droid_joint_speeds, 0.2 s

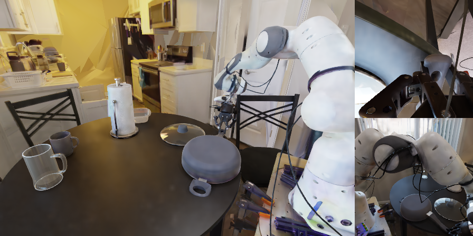R joints -49 50 3 -88 18 104 -154, 443 -339 20, -11 59 -80, -99 -17 0, 29. Camera 129 577 527, 52 -75 -41, -82 -57 -1

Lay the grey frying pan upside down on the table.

[-0.14, 0.01, 0.17, -0.01, -0.11, 0.01, 0.06, 1.00]
